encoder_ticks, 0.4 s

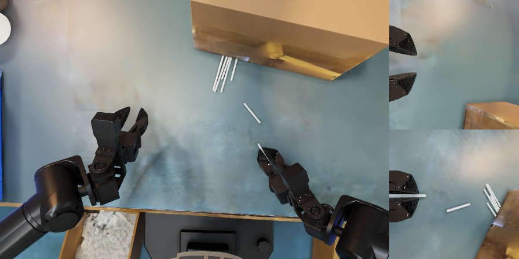R joints 2 -69 55 -130 -52 14 -31, 284 -155 12, 60 35 -72, 50 -86 0, 4. L joints 5 58 -30 -133 77 27 55, 388 203 79, 69 -5 -72, -8 -100 0, 29. Camera 298 -3 871, 5 5 -100, 2 -100 -5
2074,1264,2677,566,1452,2210,1692,4,2102,2705,1708,534,2921,2355,2679,29

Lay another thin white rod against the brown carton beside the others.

2025,1336,2637,531,1348,2289,1562,0,2102,2705,1708,534,2921,2355,2679,30
